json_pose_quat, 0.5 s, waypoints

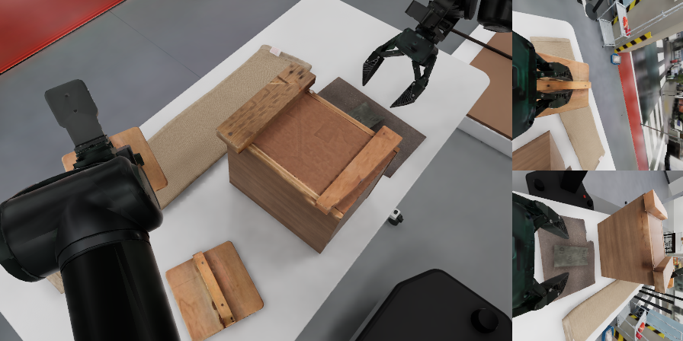R 458 -254 75, 11 68 -72, 99 -16 0, 83. L 670 292 204, 66 -20 -73, -30 -95 -1, 19. Camera 234 389 780, 36 -38 -85, -73 -68 0
{"right": {"position": [0.458, -0.254, 0.075], "rotation": [0.242, -0.706, -0.601, -0.285], "gripper": 0.083}, "left": {"position": [0.670, 0.292, 0.204], "rotation": [0.051, 0.918, -0.144, 0.366], "gripper": 0.019}}

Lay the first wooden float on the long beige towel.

{"right": {"rotation": [0.242, -0.706, -0.602, -0.285], "gripper": 0.084}, "left": {"position": [0.707, 0.359, 0.093], "rotation": [0.004, 0.934, -0.010, 0.356], "gripper": 0.000}}
